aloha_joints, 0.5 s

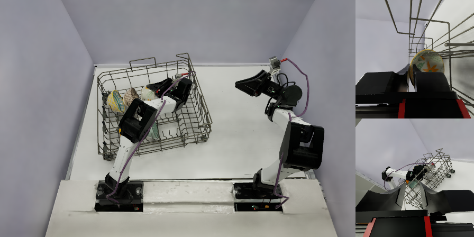R joints -13 91 50 76 -72 72, 361 -204 317, 44 88 19, 74 -24 -63, 42. L joints -35 131 90 7 -82 50, 480 182 157, 67 74 -7, 3 -13 -99, 8. Camera -172 46 966, 50 0 -87, -1 -100 0
[-0.610, 2.278, 1.564, 0.131, -1.429, 0.880, 0.10, -0.227, 1.590, 0.866, 1.322, -1.258, 1.261, 0.51]

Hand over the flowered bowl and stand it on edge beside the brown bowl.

[-0.610, 2.278, 1.581, 0.127, -1.430, 0.878, 0.33, -0.227, 1.590, 0.866, 1.322, -1.258, 1.261, 0.53]
